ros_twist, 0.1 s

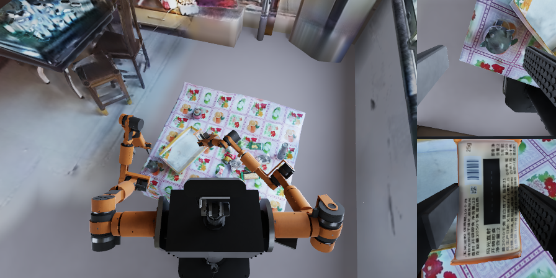R 613 70 86, 54 37 -76, 60 -80 4, 53. L 453 408 209, -2 1 -100, 1 -100 -1, 72. Camera -143 2 1418, 49 2 -87, 1 -100 -2

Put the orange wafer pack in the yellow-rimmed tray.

right_twist: {linear: {x: -0.011, y: 0.151, z: 0.039}, angular: {x: -0.19, y: -0.04, z: 0.18}}
right_gripper: {position: 0.050}
left_twist: {linear: {x: 0.000, y: 0.000, z: 0.000}, angular: {x: 0.00, y: 0.00, z: 0.00}}
left_gripper: {position: 0.072}
